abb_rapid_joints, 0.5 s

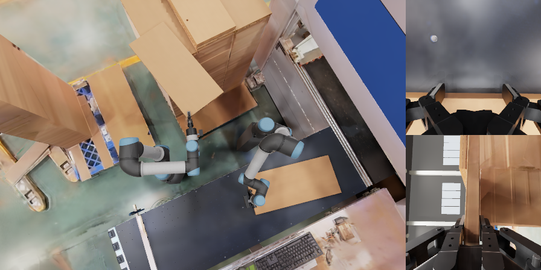R joints -240 -108 115 -10 -5 -88, -267 -89 416, -96 29 0, 1 1 -100, 18. L joints -109 -62 108 -136 -92 53, 481 104 18, -1 -4 -100, -98 19 0, 85. Camera 196 -194 1941, -18 8 -98, 42 91 0
T_ROB_R: MoveAbsJ [-239.7,-108.1,115.4,-9.7,-4.7,-88.3], vmax, fine, tool0;
T_ROB_R: g_MoveTo 17.7;
T_ROB_L: MoveAbsJ [-109.0,-62.4,107.6,-136.5,-91.9,52.6], vmax, fine, tool0;
T_ROB_L: g_MoveTo 84.7;

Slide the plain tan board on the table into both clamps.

T_ROB_R: MoveAbsJ [-245.6,-106.0,114.5,-7.7,-11.1,-90.8], vmax, fine, tool0;
T_ROB_R: g_MoveTo 0.0;
T_ROB_L: MoveAbsJ [-105.6,-63.0,109.0,-137.2,-91.9,54.7], vmax, fine, tool0;
T_ROB_L: g_MoveTo 85.0;
